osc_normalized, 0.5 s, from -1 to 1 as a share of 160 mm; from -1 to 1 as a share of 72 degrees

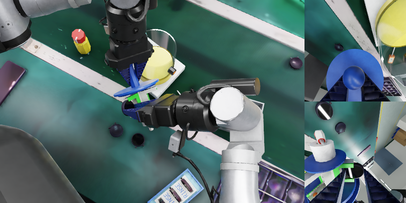R 288 128 165, -48 62 -62, -80 -3 59, 41. L 346 194 150, -24 -28 -93, 95 -24 -18, 22. Camera 188 -68 869, 21 24 -95, 75 -66 0

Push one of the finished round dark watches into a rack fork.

[0.001, 0.002, 0.002, 0.001, 0.002, 0.000, -0.09, 0.001, -0.005, -0.002, 0.000, 0.000, 0.000, 1.00]
